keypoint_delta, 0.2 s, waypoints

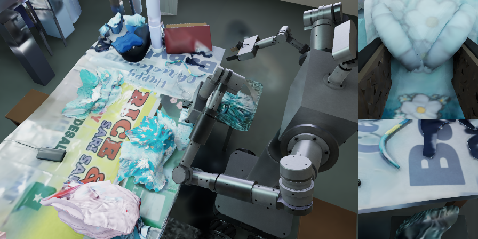R 301 991 1140, -72 62 31, 40 0 92, 78. L 40 873 603, -28 96 6, 25 1 97, 31. Camera 1176, 0 83 56, 100 0 0

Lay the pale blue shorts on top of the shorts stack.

R500500500 L459510509496500471508500533
